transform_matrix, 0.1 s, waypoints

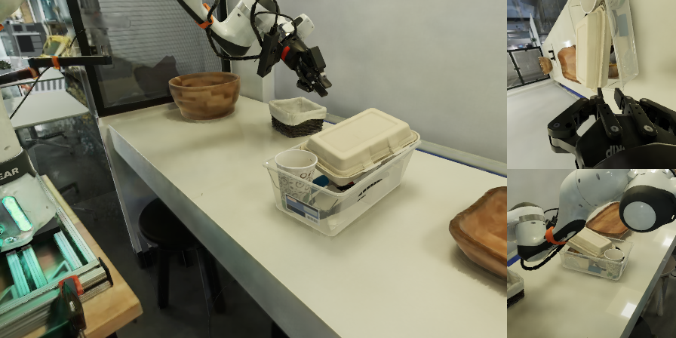R 707 -197 207, -11 -83 -54, 24 50 -83, 28. Camera 19 -694 407, 58 67 -46, 74 -67 -5
matrix: -0.963 0.245 -0.114 0.707 0.227 0.503 -0.834 -0.197 -0.147 -0.829 -0.540 0.207; gripper: 0.028

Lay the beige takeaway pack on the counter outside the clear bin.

matrix: -0.959 0.257 -0.122 0.716 0.231 0.452 -0.862 -0.203 -0.166 -0.854 -0.493 0.209
